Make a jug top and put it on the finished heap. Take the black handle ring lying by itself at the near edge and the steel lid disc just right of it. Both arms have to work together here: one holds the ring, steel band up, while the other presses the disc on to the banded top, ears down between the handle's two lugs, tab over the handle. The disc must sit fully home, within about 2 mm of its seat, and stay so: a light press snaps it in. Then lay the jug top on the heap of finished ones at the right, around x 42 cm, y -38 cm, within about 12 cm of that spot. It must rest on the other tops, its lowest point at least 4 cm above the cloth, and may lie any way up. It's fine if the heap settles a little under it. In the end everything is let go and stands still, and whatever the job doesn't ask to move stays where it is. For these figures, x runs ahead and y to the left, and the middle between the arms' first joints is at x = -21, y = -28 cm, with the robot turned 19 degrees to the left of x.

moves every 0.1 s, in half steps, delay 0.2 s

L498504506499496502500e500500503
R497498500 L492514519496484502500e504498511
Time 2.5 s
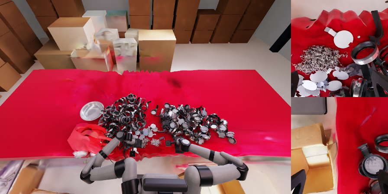C550 R568774342500600502500498600089e621687288 L476775344501600499400501501089e416717285

R497498500 L482524537493468505500e508496519
R498498499 L474534551492458509500e513492529
L471542551491456514500e516488537
L465546549492456519500e518484538
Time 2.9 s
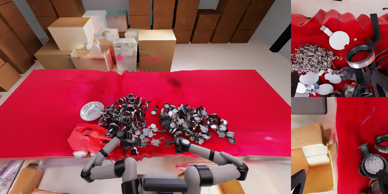C550 R568774342500600502500498600089e621687288 L473780347498600494401497486089e417716287

L460544542495458522500e518480538
L459538534497466523500e516480534
L461528525499474520500e514482527
L476514519501486514500e510488519
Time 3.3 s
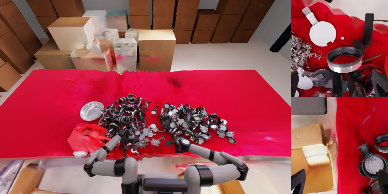C550 R568774342500600502500498600089e621687288 L465790354487598484411481458089e420713293

L491504514502494507500e505496509
L501500508
hold
hold
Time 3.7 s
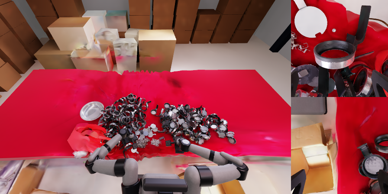C550 R568774342500600502500498600089e621687288 L461793356481597483417474450089e422710297

hold
hold
hold
hold
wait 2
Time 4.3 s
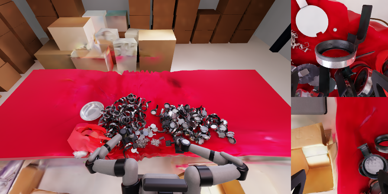C550 R568774342500600502500498600089e621687288 L461793357481597483418474450089e422711297

L497512497
L495524496
L495530493
L498534490e505498507
L498534490e506496508
L494526498
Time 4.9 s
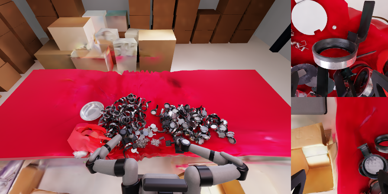C550 R568774342500600502500498600089e621687288 L460797357480596483418474449089e422712297

L495516509
L497522500
L497526497
L496532492
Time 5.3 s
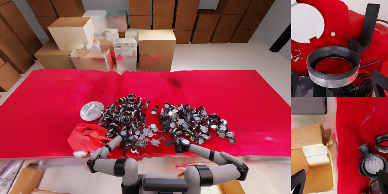C550 R568774342500600502500498600089e621687288 L458803356479596483418473449089e423712298

L496532492e506504505
L499520494e505498507
L503510497
L501502508
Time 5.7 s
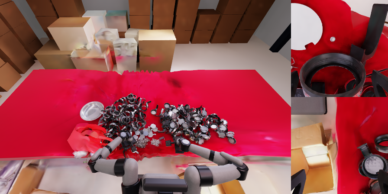C550 R568774342500600502500498600089e621687288 L457809354480596482418473449089e424714298

L499502504501500498460
L500500503500500500460
L502500501500500500460
L503500503501500498460
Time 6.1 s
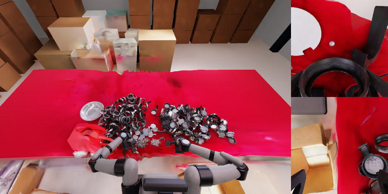C550 R568774342500600502500498600089e621687288 L457810354480596482418473449073e424714299

L502500501501502498460
L502498501501500498460
L502490501
L500484500
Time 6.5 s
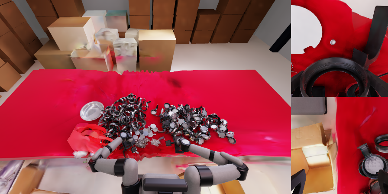C550 R568774342500600502500498600089e621687288 L457810354480596483418474449072e424714299

L501476498
L500468500
L498464499
L497466497
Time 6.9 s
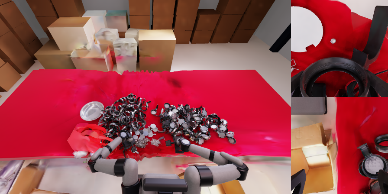C550 R568774342500600502500498600089e621687288 L457808354481597483418475449072e424713298

L497468497
L497468497e497466503
L498468496e499464502
L499466502
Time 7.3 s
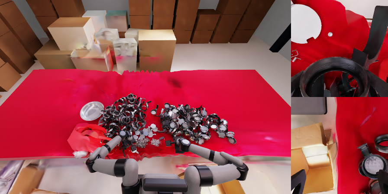C550 R568774342500600502500498600089e621687288 L457801354480597483417474450072e423709298

L496476502
L500476497
L499472494
L497466497
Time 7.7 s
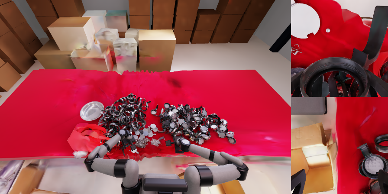C550 R568774342500600502500498600089e621687288 L457796355481597483417475449072e422704298

L500468497
L498468496
L498468496e501466498
L498468496e503464500
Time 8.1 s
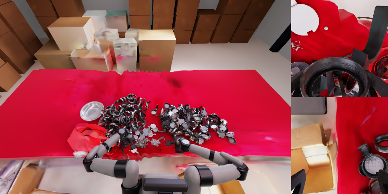C550 R568774342500600502500498600089e621687288 L457791355481597483418475449072e422700297

L500466500
L496476502
L497490497
L499498494
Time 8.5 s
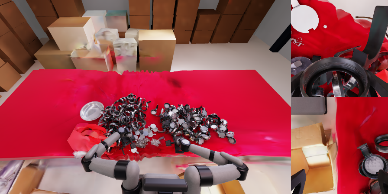C550 R568774342500600502500498600089e621687288 L457785355480597483417475450072e422695297

L501498493
L499498494
hold
hold
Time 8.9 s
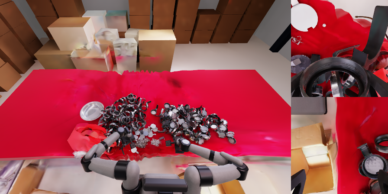C550 R568774342500600502500498600089e621687288 L457784355481597483418475449072e422694296

hold
L497498503502502501490e500498500
L492496516512502502490e500492497
L482494537523504503490e498482493
L471488557535508505490e499474489
L464474572543512504490e497468485
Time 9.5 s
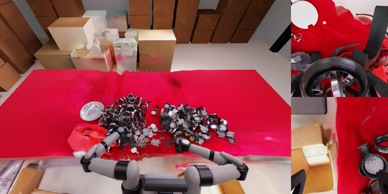C550 R568774342500600502500498600089e621687288 L456783356480597488417476449072e421693296

L462460580549516504490e497462479
L465448583553522505490e499458476
L473436579553530505490e499458473
L481426573551536504490e500458472
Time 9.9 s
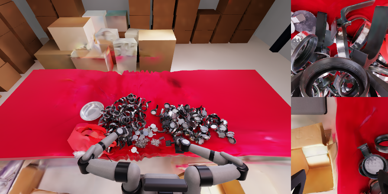C550 R568774342500600502500498600089e621687288 L450778371478596520413490452072e421687292

L489418564549538504490e500460469
L499420546541540503490e500464469
L509426533536542504490e501468470
L512436520529538506490e502472473
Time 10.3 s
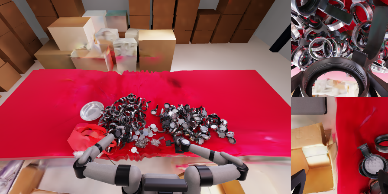C550 R568774342500600502500498600089e621687288 L447764384487582556403501475072e421679287

L514448509522532505490e502478476
L513460503517526504490e502484481
L507476501510516503490e502490488
L504490501503508503490e501496496
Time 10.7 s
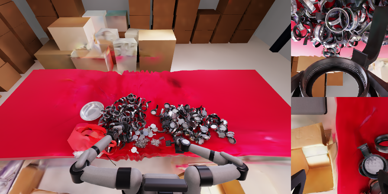C550 R568774342500600502500498600089e621687288 L450752387501570572400501500072e421674282

L504496501
hold
hold
hold
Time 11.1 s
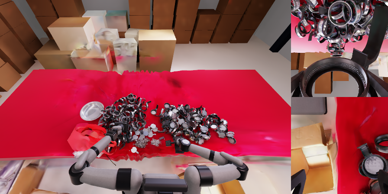C550 R568774342500600502500498600089e621687288 L450750387503568574400500504072e422673280

R497500500e499500502
R491506498497500503500e498502506
R484512497496500505500e495506512
R474518500495500506500e492512519
R461524497492500509500e488514527
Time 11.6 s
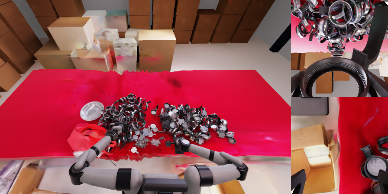C550 R567775341499600500500500600089e621687288 L450750387504567574400500505072e422673280

R453528495491500511500e485516534
R447530492490500512500e479518537
R440532492489502514500e476518542
R435534488487502513500e470518545
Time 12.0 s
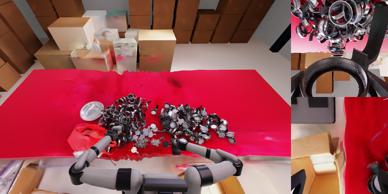C550 R559781339493599493501507600089e618690294 L451750387504567574400500506072e422673280

R431534487487502513500e465520549
R425532484487502513500e460518552
R425530484487504510500e453516554
R422528485486504507500e446516556
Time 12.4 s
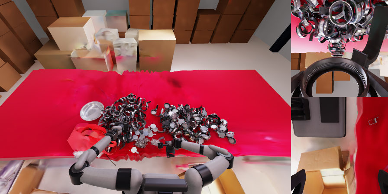C550 R547788335483597483503518598089e612694303 L451750387504567574400500506072e422673280

R422528485488504505500e439514556
R425528484487506503500e433510553
R428524487490508500500e430506551
R427520494494508498500e425502547
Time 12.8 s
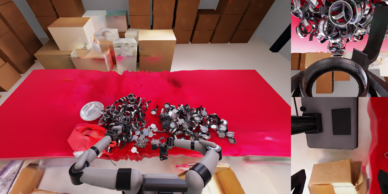C550 R532795330478594472507530595089e602697313 L451750387504567574400500506072e422673280

R429520495495510496500e420500543
R435518501496510492500e414498538
R439516504500510490500e414494532
R438514509503512490500e412492526
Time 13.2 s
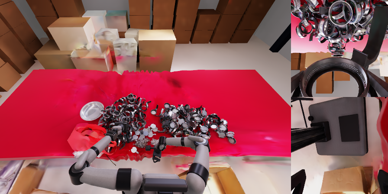C550 R519800327478592468515536592089e587698322 L451750387504567574400500506072e422673280

R440512513505512488500e411490520
R442508520509512486500e410488514
R441502524511512486500e413486508
R444500524513512487500e415486502
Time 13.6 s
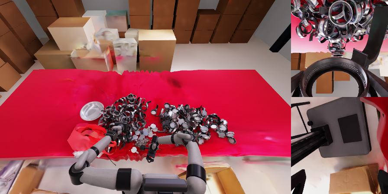C550 R508804328484594470528534590089e570697327 L451750387504567574400500506072e422673280

R446496528515512489500e420484496
R447494529515512489500e424486492
R448490532516512490500e428486490
R449486528518510491500e433486486
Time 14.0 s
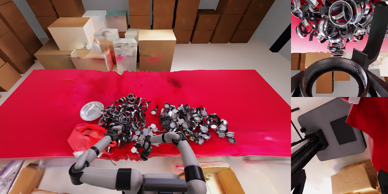C550 R499804332491597478540523589089e553695328 L451750387504567574400500506072e422673280

R451484525516508493500e440486484
R455484523515508494500e447488485
R461484522515508494500e456490484
R466486519514506496500e462492487
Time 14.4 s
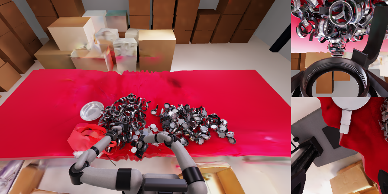C550 R490802337496599489548512587089e541692325 L451750387504567574400500506072e422673280

R470486514510504498500e469492487
R478488511507504498500e478494489
R488492508506502499500e487496494
R495496506e494498498
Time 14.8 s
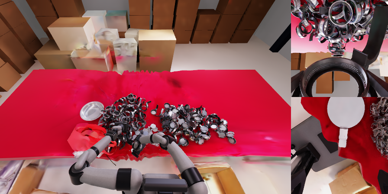C550 R484800340498600496552505585089e534691323 L451750387504567574400500506072e422673280

R499498504
hold
hold
R499498504
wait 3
R497510500501502498460
R497522500501502498460
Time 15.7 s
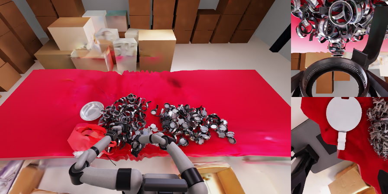C550 R483799341498600498552503585089e533691322 L451750387504567574400500506072e422673280

R495530496498502499460
R495532493498502499479e508544506
R495530493500502500495e511544506
R496532489
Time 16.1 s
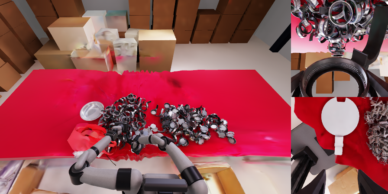C550 R482803342499600500553500584036e532694322 L451750387504567574400500506072e422673280

R504530498
R503524500
R495518491
R495512493
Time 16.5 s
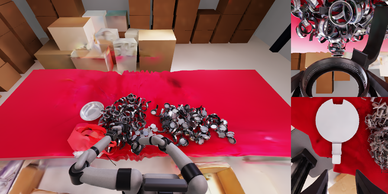C550 R482808342500600501555500584033e533701322 L451750387504567574400500506072e422673280

R499512494
R501512496
R499514494
R498514493e504522501
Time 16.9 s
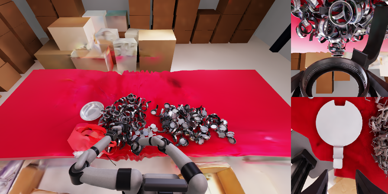C550 R482810342500600501555500584033e532703322 L451750387504567574400500506072e422673280

R498516493e506524502
R499510492
R507506498
R506504499
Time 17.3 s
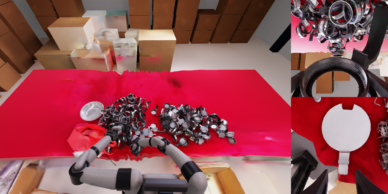C550 R480812341498600500554501584033e532705322 L451750387504567574400500506072e422673280

R506504499
R506504499
R504502498
hold
hold
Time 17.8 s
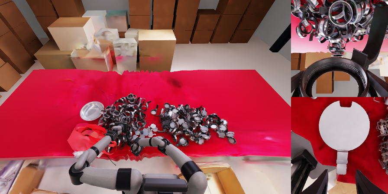C550 R481813341499600500554501584033e533706322 L451750387504567574400500506072e422673280

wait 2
R500510497500500497500
R499520494
R498520496
R495516493
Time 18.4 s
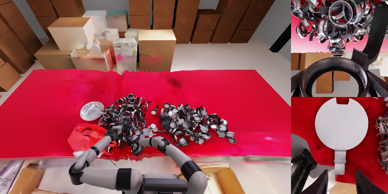C550 R482814341500600499555501584033e533707322 L451750387504567574400500506072e422673280

R496510499
R498506499
R498502499500500500475
R498502499500500500475
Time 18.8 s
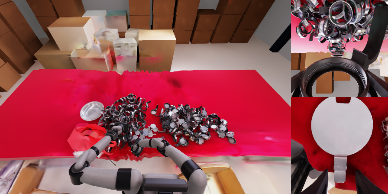C550 R482817341501600499555500583033e532710321 L451750387504567574400500506072e422673280

R497500500500500500487
hold
hold
hold
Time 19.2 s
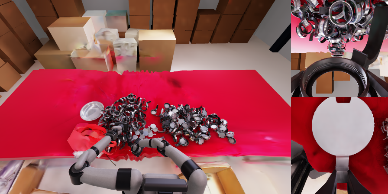C550 R482817341501600499555500583012e532710321 L451750387504567574400500506072e422673280

R498494499500500500505
R498488499
R503462503
R506438505
R547430513503494500500
R586434512504488501500
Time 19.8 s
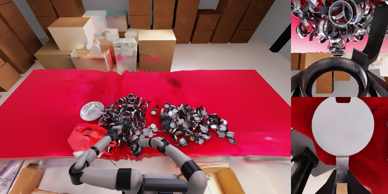C550 R482813339501600497554502584012e533705322 L451750387504567574400500506072e422673280

R599450509503490500500
R585462516506492499500
R569466508503492503500
R544476500502494501500
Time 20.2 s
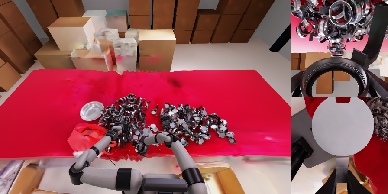C550 R496802339501600499548501588012e542690325 L451750387504567574400500506072e422673280

R548474508502492501500e519452490
R556470507502486501500e523440485
R571464505501484498500
R546472510502492501500
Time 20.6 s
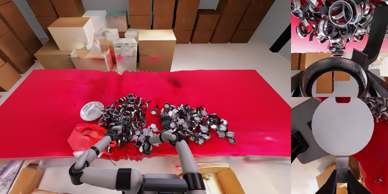C550 R506797338499600498541502591012e549680324 L451750387504567574400500506072e422673280

R550464515502482501500
R563452521502466504500
R572446529502462504500e558440470
R564446535503464503500e560448469
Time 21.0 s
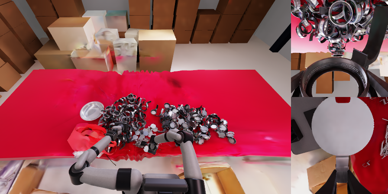C550 R517791339499600498527503596012e555671321 L451750387504567574400500506072e422673280

R551448529502464504500
R547446528501462506500
R554448526500462503500
R558448530502462501500e555466462
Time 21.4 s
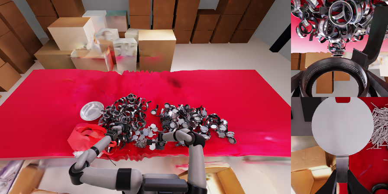C550 R530782345497600498499502600012e565660315 L451750387504567574400500506072e422673280

R551448526500462503500e562476463
R548450527499464507500
R549450525501462506500
R557448529500462503500
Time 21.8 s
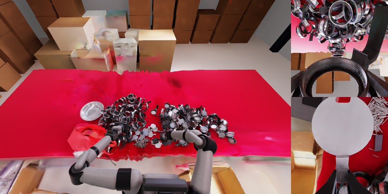C550 R541772350497600496471503596012e574654307 L451750387504567574400500506072e422673280

R557446534503464503500e555494465
R556446533503464503500e562502468
R554450529501464506500
R556454526499464504500
